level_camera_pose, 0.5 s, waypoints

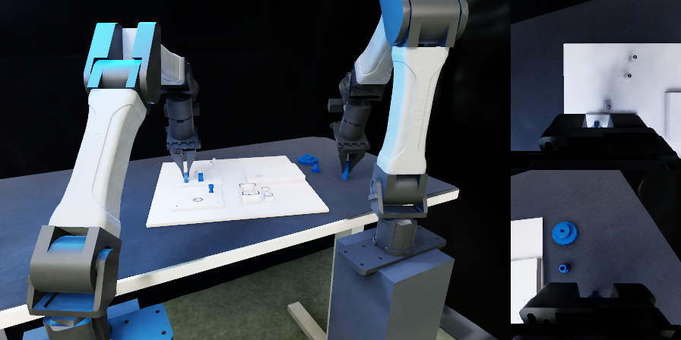R 239 313 846, -1 86 50, 100 0 2, 13. L -180 306 806, -5 94 33, 99 0 16, 7. Camera 344, 0 35 94, 100 1 0
R560578462499586550600500502013 L455576451495594533599500516007

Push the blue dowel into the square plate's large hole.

R560573461499586550600500501000 L455578451494595531599501516000
